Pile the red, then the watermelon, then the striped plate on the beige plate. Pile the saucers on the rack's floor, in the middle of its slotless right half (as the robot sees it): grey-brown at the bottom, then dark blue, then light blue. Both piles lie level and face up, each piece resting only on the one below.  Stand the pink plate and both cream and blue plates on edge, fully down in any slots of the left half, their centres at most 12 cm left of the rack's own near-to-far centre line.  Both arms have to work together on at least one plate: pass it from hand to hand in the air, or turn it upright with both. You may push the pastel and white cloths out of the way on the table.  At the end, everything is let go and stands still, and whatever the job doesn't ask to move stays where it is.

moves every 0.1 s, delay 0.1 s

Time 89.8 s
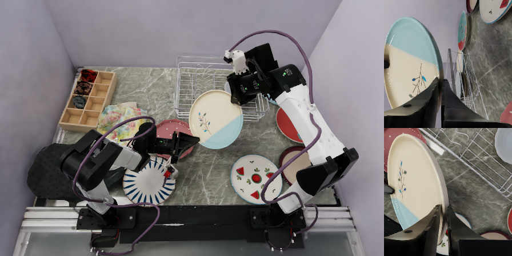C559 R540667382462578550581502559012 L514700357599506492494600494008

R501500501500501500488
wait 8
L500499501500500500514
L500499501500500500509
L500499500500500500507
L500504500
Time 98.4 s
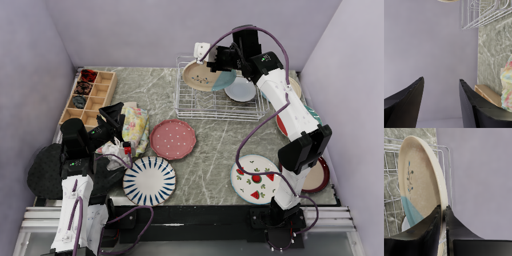C559 R523656417438552558507429570009 L452670369569512571500599484050

R502491509507500500491
R502492509506500500491
R502494507505500500491
R501496504504500500491
R500498502
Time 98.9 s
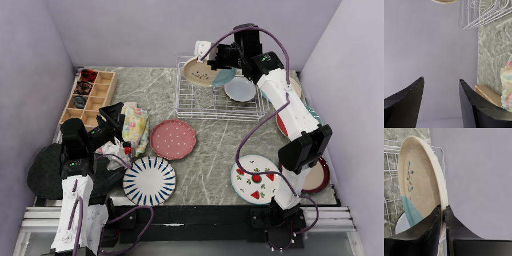C559 R523654419437548561507426567009 L452670369569512571500599484050

hold
R501497498
R501496498
R501496498
R501496498
R501496498
R501496498
R501496498
R501496498
R501503501496500499491
R501510504492499499491
R500514510490499499491
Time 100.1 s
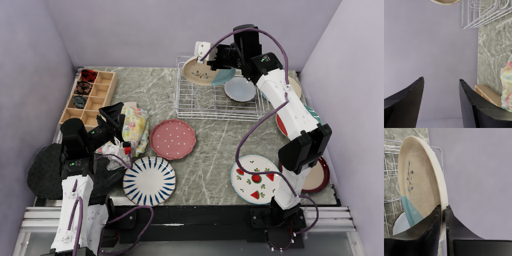C559 R523654419437549561507426567009 L452670369569512571500599484050

R499521517488499499491
R499531519486499499491
R499537517485499499491
R499537512486499499491
R498532509488499500491
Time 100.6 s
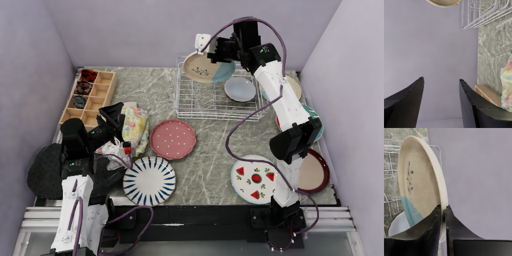C559 R524657427438552558507430571009 L452670369569512571500599484050

R498526506490499500491
R498522504491499501491
R498518502492499501491
R498516500493499501491
R498515499493499501491
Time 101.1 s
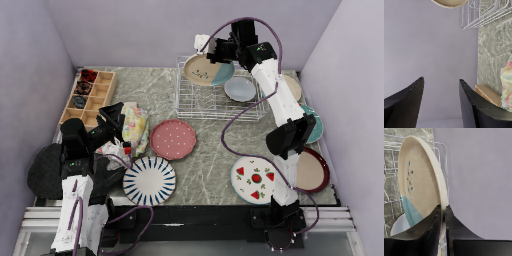C559 R524660429438554556507432573009 L452670369569512571500599484050

R498515499493499501491
R498515499493499501491
R498515499493499500491
R498514499494500500491
R499511499495500500491
R500507498497500500491
